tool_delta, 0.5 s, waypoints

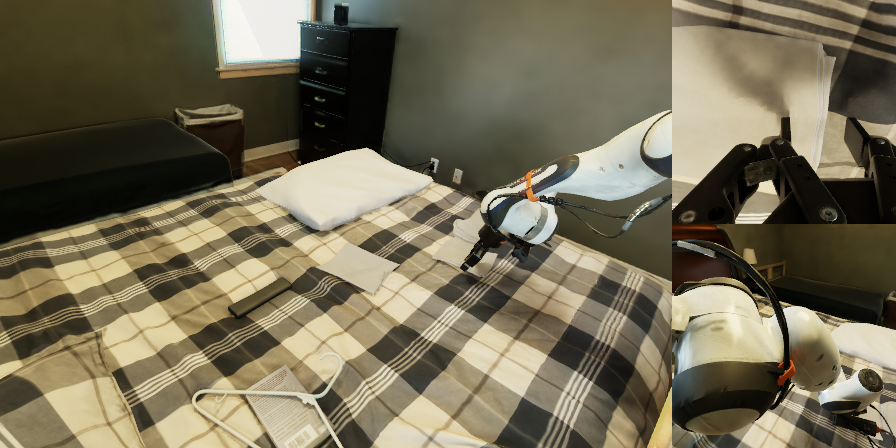R 442 679 920, -30 93 19, -54 0 -84, 46. Camera 693, 2 52 86, 100 -5 0

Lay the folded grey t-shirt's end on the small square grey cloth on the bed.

R498502503499501500454
